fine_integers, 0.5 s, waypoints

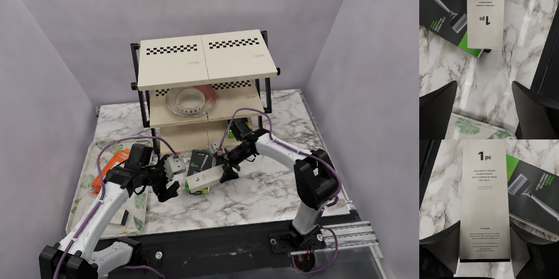R 259 -41 109, -23 80 -55, 97 23 -7, 56. L 214 136 156, 19 -68 -71, -96 -28 1, 76. Camera -140 20 962, 55 -4 -83, -10 -99 -2
25945,-4079,10923,-14165,-17282,-6818,5560,21437,13648,15602,20352,-15267,8216,7650

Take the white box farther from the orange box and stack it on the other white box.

26320,-2859,12926,-13381,-17384,-7444,4534,21430,13644,15619,20329,-15287,8225,7772
